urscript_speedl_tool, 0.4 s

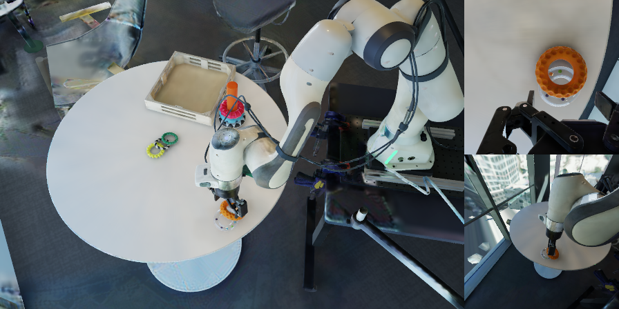R -16 1095 519, 0 100 -7, 71 -5 -70, 88. Camera 1166, 0 83 55, 100 0 0

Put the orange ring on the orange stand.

speedl(in_tool([0.002, -0.001, 0.058, 0.04, 0.08, -0.01]), a=5)
rq_move(2)
